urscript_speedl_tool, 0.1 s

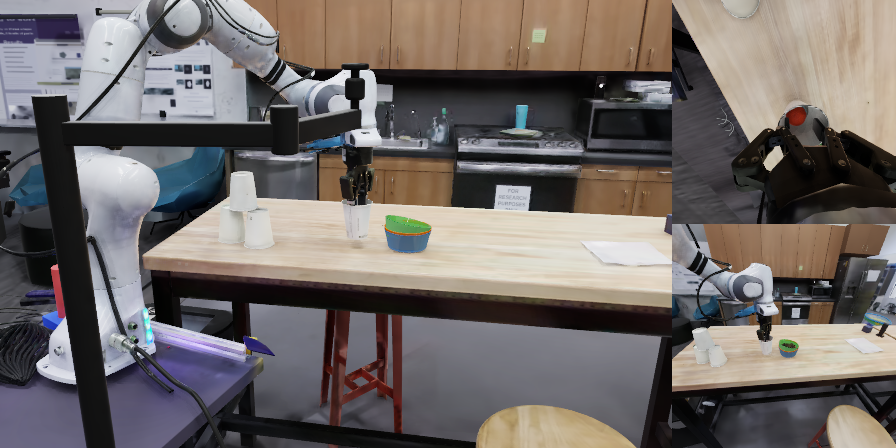R 54 378 1366, 0 100 1, 51 -1 86, 46. Camera 481, 0 29 96, 100 0 0

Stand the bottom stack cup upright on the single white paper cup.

speedl(in_tool([0.000, 0.000, 0.000, 0.00, 0.00, 0.00]), a=5)
rq_move(119)
